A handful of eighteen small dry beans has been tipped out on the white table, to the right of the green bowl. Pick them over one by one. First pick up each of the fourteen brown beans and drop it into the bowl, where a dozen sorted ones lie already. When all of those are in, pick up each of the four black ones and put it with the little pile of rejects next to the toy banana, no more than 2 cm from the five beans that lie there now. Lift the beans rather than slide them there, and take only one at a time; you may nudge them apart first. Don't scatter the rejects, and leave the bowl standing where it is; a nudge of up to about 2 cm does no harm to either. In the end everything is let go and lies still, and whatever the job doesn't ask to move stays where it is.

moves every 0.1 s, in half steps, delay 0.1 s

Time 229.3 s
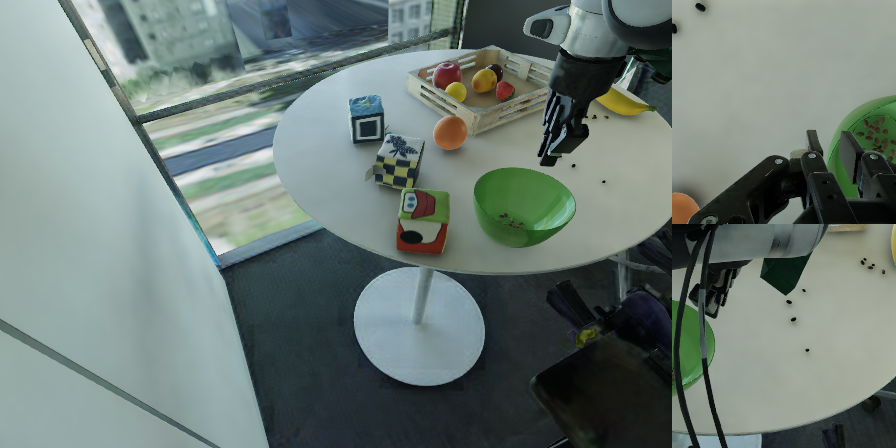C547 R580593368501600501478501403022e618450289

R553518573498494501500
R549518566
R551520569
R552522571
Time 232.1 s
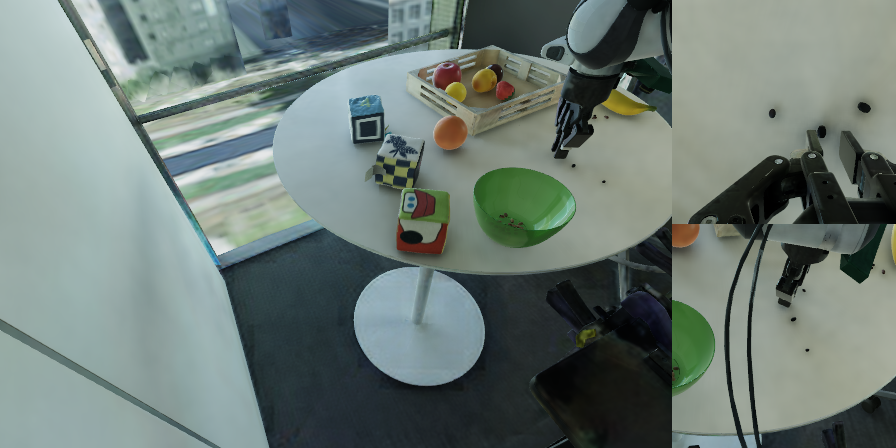C547 R605615398501600499480500402022e616467318

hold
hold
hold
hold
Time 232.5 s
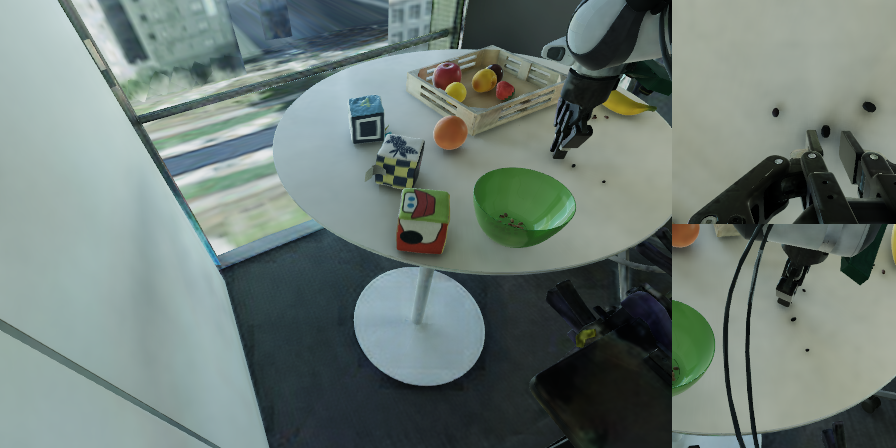C547 R605616399500600500480500402022e617467319

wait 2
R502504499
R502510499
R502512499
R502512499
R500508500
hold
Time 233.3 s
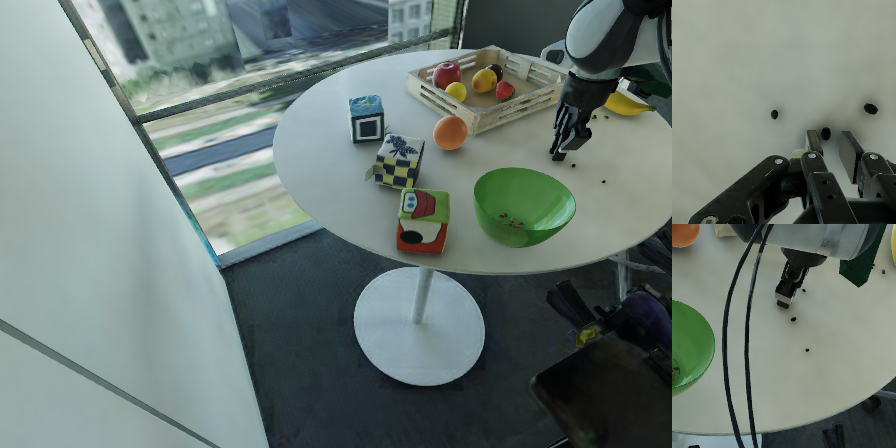C547 R605617399500600500480500402022e616468319

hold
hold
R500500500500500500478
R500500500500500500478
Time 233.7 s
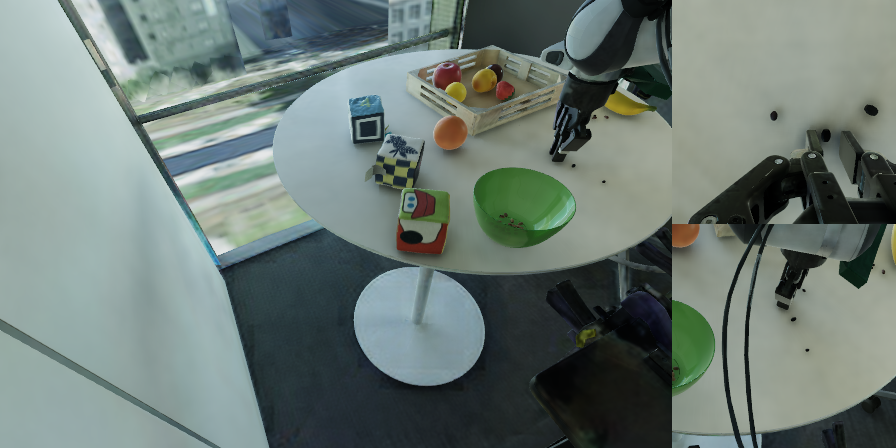C547 R605617399500600500480500402021e616468319

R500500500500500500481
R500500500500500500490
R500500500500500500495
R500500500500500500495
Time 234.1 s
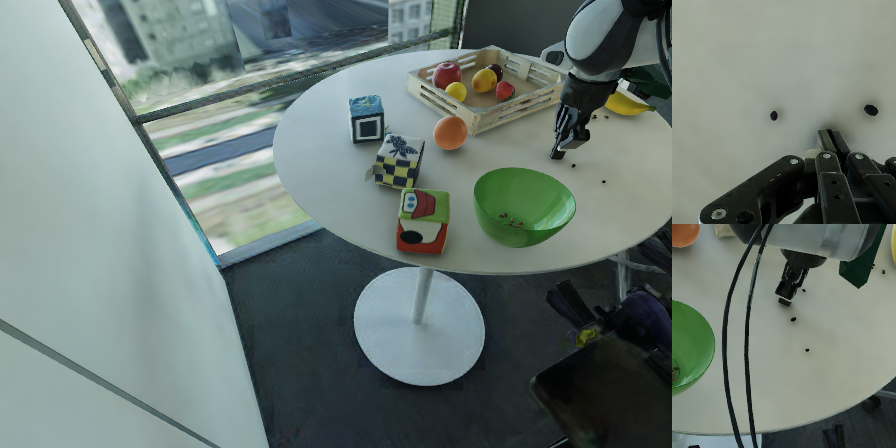C547 R605617399500600500480500402006e617468319

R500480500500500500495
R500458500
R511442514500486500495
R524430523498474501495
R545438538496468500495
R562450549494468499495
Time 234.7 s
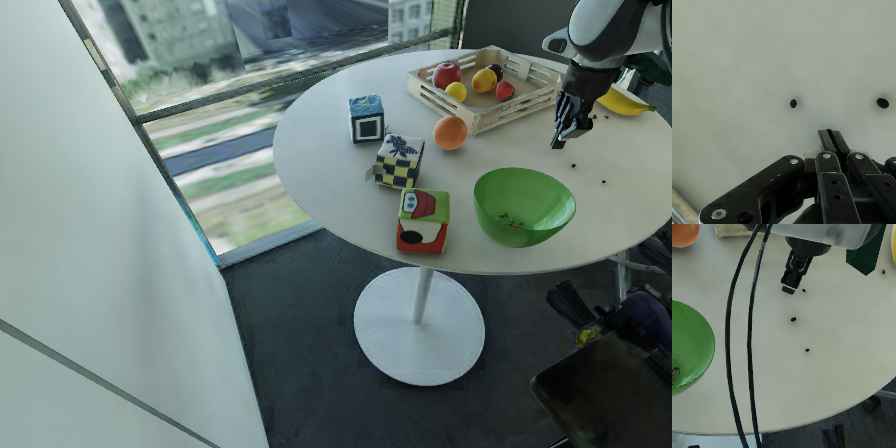C547 R606612403499600503487502401006e618466318

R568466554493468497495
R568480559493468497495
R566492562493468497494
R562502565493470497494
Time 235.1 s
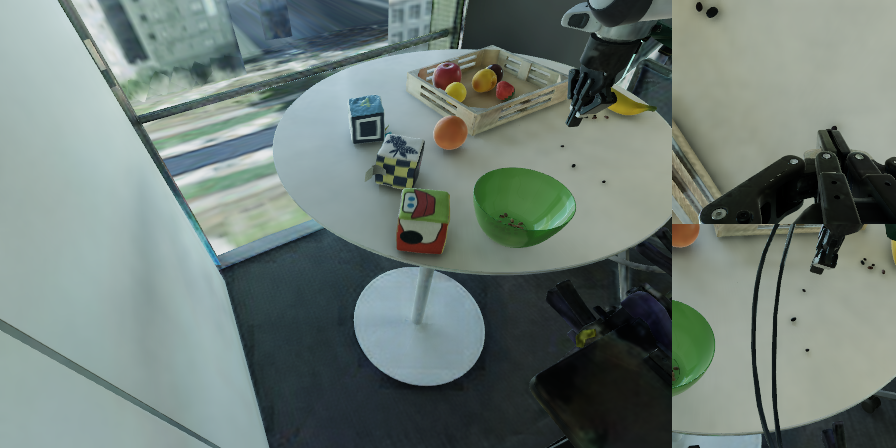C547 R615606412498600503502503400006e623467319

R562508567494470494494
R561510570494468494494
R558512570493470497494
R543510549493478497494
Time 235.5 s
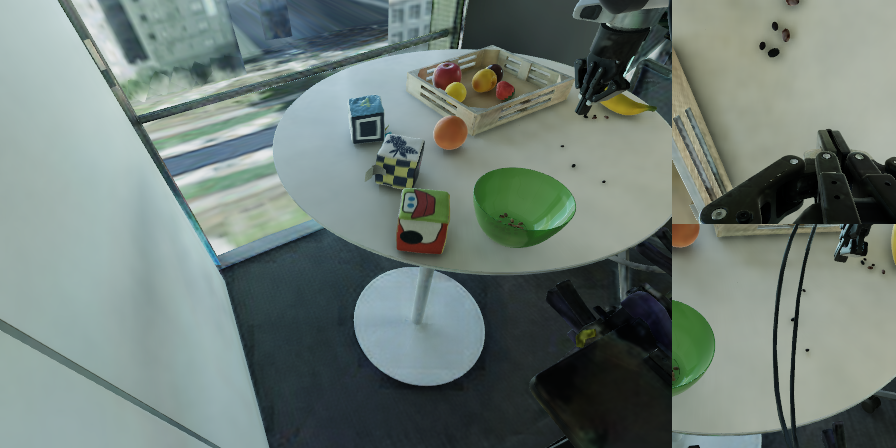C547 R624606421499600503515503401006e626471324

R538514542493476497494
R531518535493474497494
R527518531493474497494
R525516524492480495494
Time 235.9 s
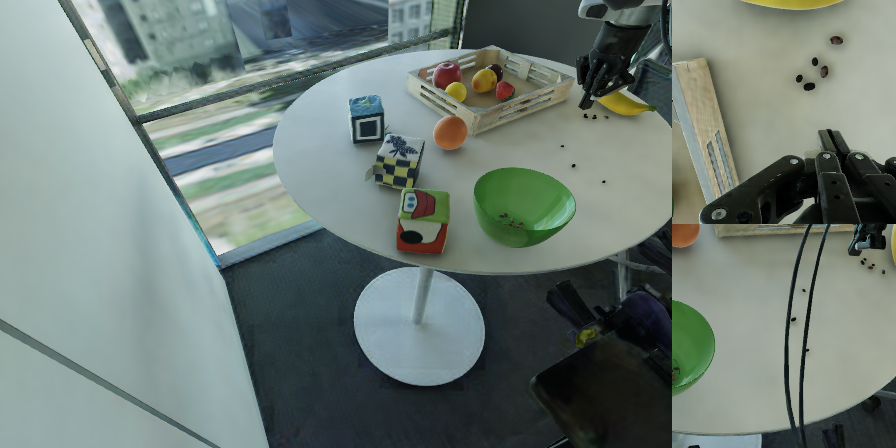C547 R630608429498600503528503404006e630477329

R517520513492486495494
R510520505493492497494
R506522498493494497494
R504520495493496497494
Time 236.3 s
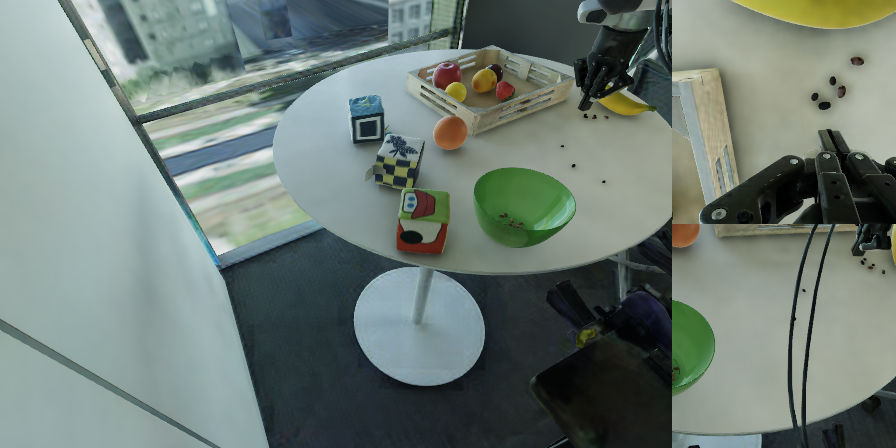C547 R632611432498600502534503406006e631480332

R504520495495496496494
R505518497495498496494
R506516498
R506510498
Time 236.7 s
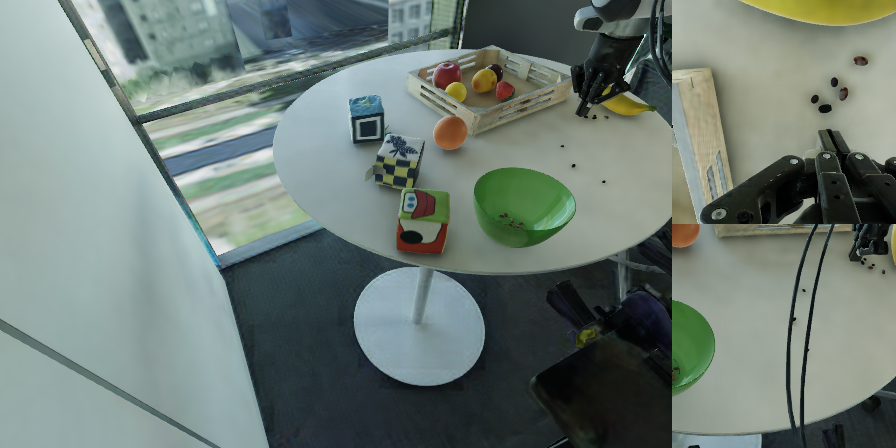C547 R632614432498600501534502406006e631482333

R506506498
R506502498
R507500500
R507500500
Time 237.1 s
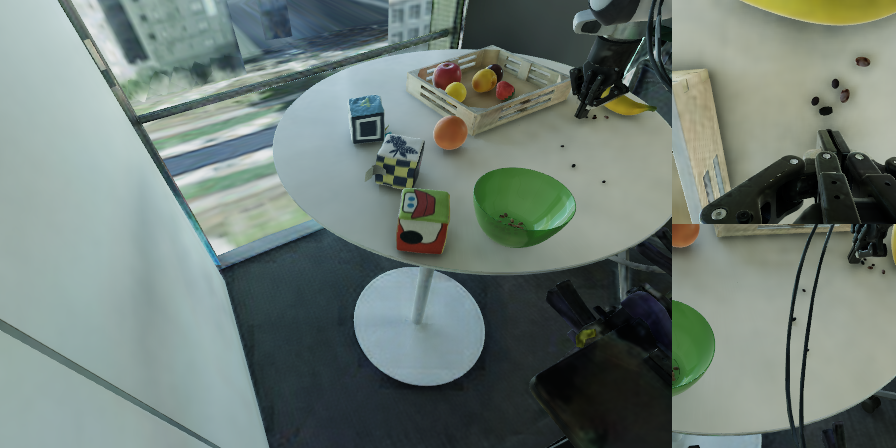C547 R632615432499600501534501406006e631483333

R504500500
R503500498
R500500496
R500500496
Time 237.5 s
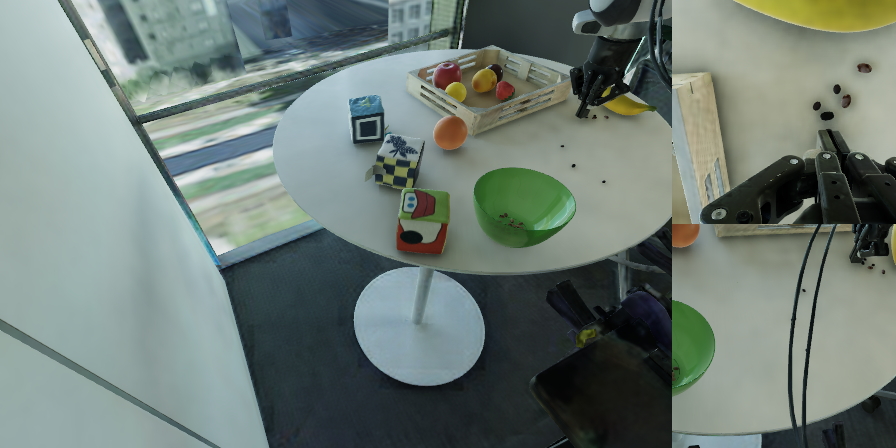C547 R633615432500600501536501407006e631483334

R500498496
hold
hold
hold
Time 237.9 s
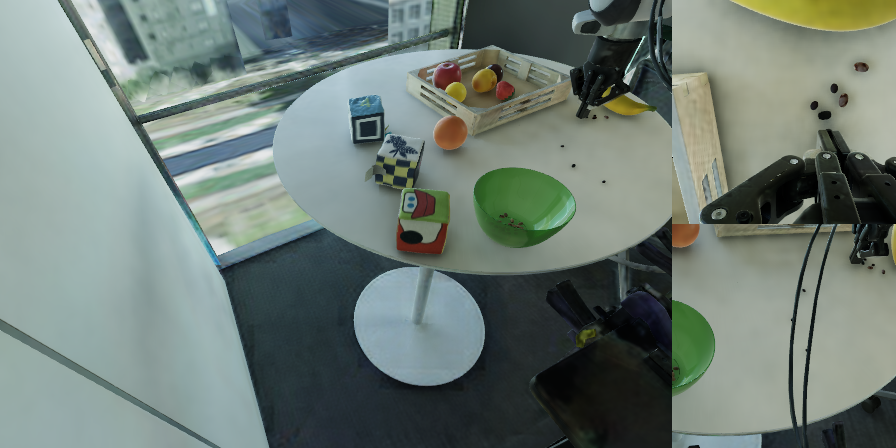C547 R633615432500600500535500406006e631483334

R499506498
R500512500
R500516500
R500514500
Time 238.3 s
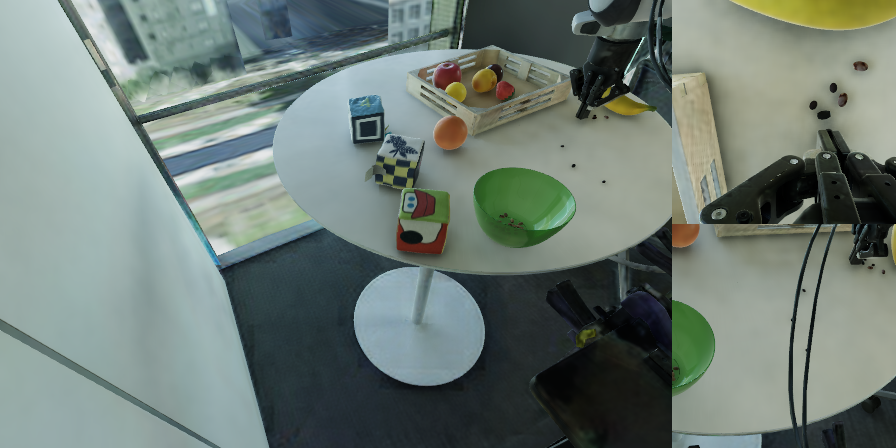C547 R633616431500600499535499406006e631484334

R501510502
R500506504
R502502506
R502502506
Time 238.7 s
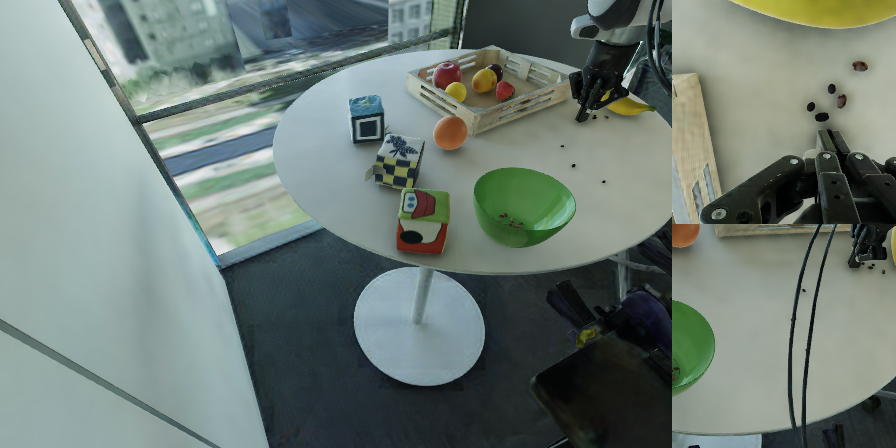C547 R633617431500600499535499406006e631484334

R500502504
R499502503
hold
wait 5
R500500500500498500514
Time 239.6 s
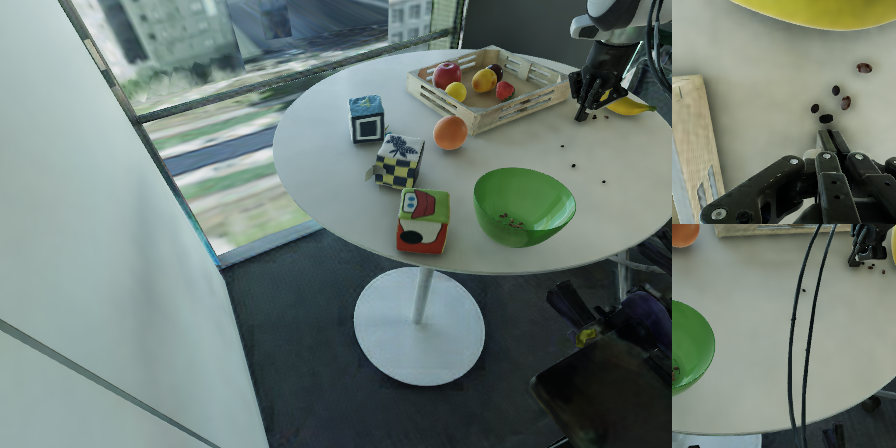C547 R633617432500600500535500406006e631485334

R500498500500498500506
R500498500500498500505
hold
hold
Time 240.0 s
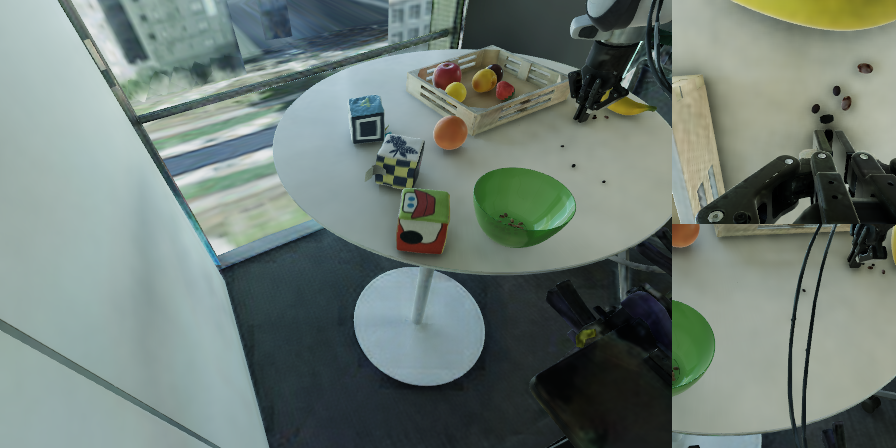C547 R633617432500600500535500406011e631484334

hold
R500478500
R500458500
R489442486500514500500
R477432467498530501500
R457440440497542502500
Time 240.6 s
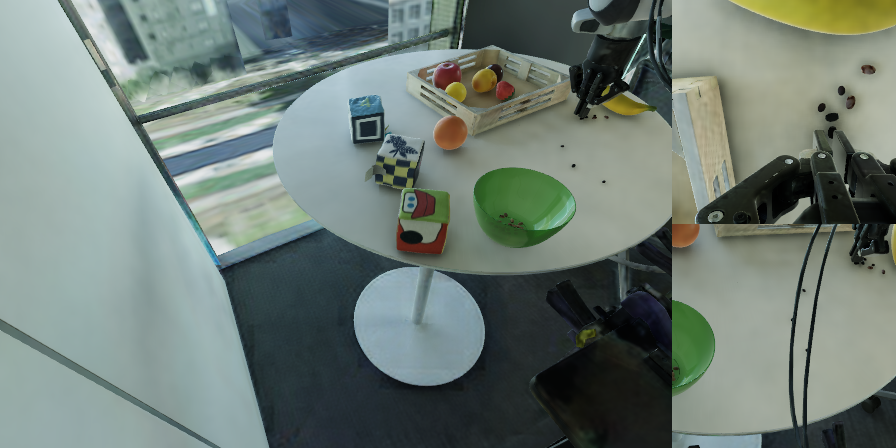C547 R633614433500600502532502405011e631483333

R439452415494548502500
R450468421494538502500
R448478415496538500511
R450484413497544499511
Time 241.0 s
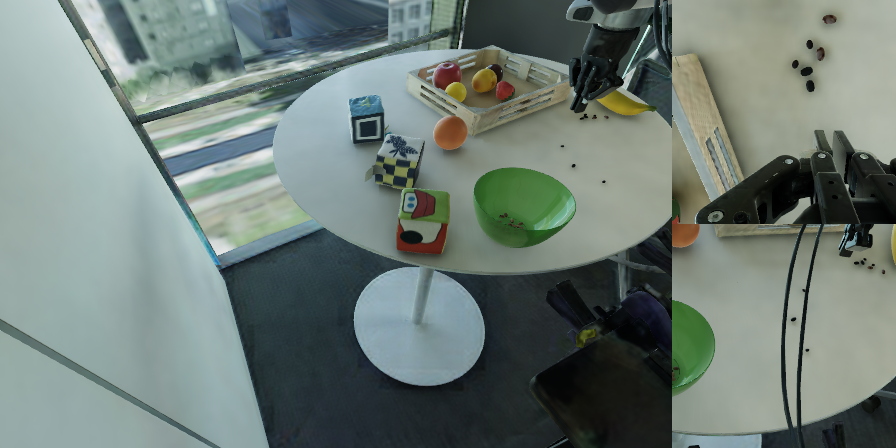C547 R625608427500600501515501401012e628477329

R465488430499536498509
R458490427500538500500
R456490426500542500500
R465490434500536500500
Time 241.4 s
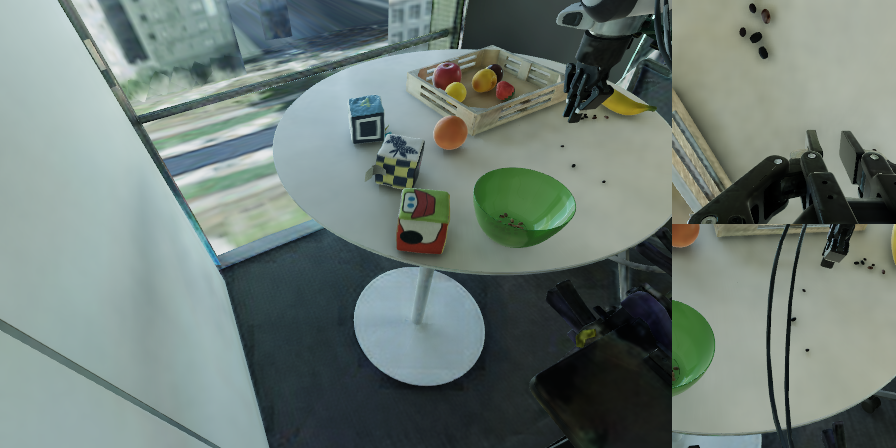C547 R618609419500600500498500400022e624472325

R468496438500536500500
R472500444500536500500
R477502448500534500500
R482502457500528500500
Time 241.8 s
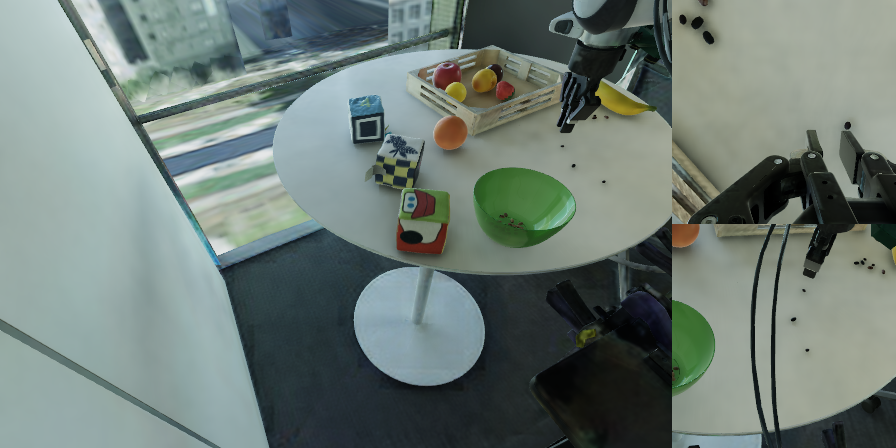C547 R612610412500600499482499402022e621470322

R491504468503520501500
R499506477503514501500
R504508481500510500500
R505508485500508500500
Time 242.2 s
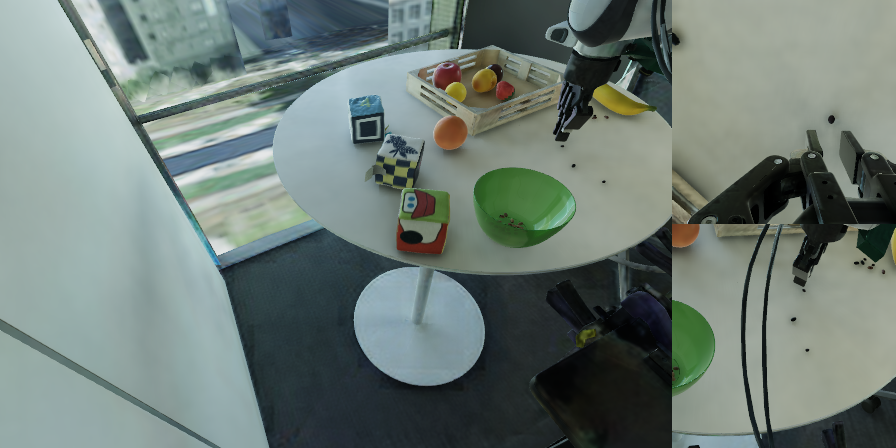C547 R610613409500600500475500403022e620470322

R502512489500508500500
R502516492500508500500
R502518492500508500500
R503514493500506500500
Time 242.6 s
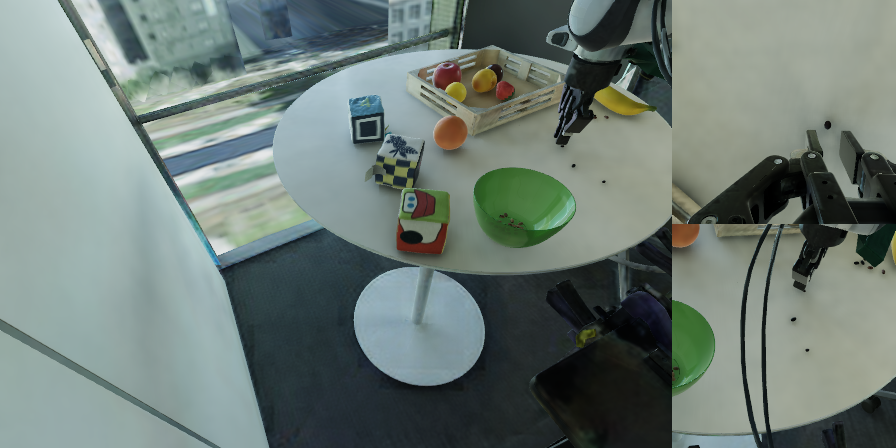C547 R610614408500600500475500403022e620470322

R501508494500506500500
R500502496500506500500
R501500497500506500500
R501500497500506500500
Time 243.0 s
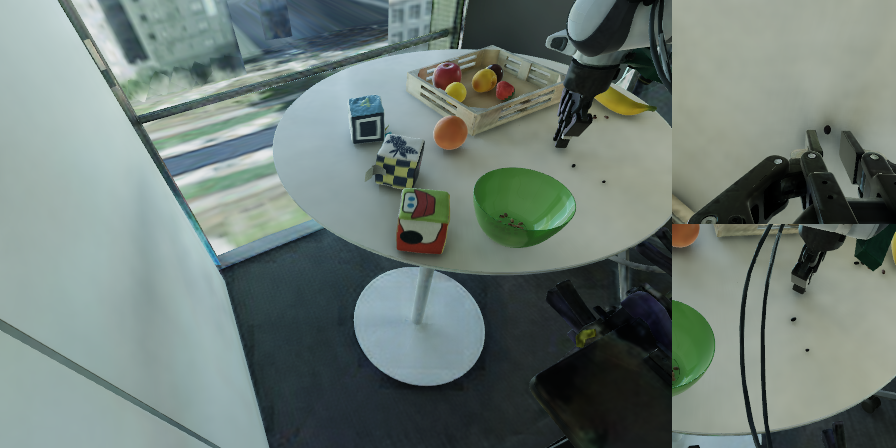C547 R610615408500600499474500403022e619471323

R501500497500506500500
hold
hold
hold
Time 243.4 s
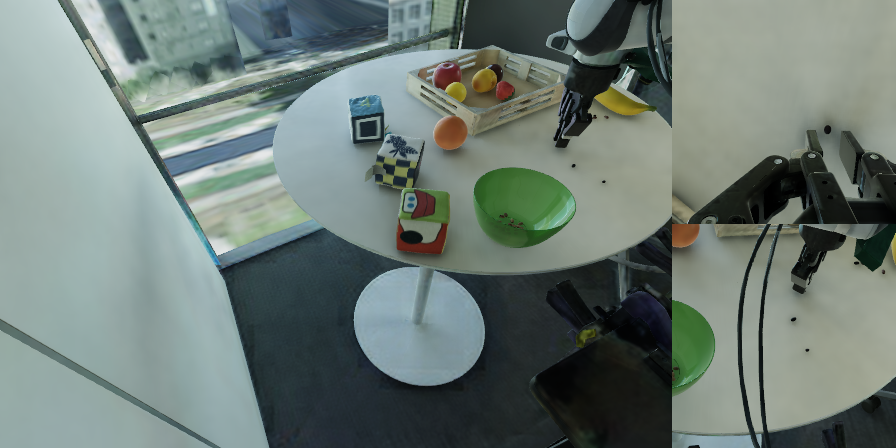C547 R610615408500600500472500404022e619471323

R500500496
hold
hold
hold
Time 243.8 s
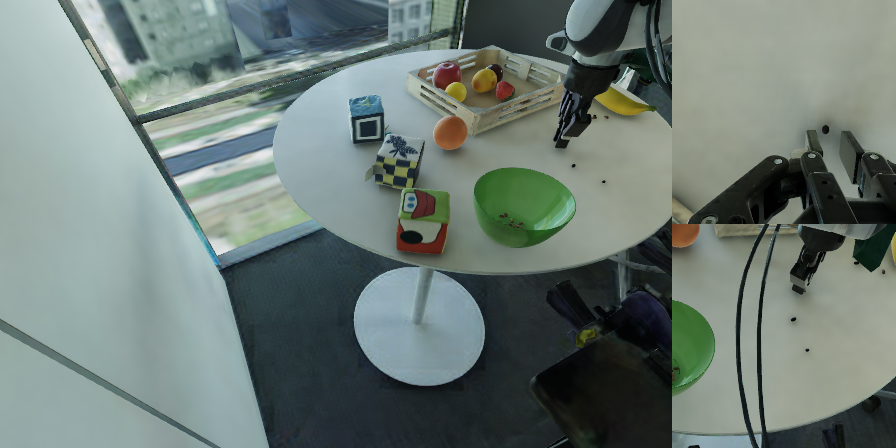C547 R610616408500600499472499404022e618471323

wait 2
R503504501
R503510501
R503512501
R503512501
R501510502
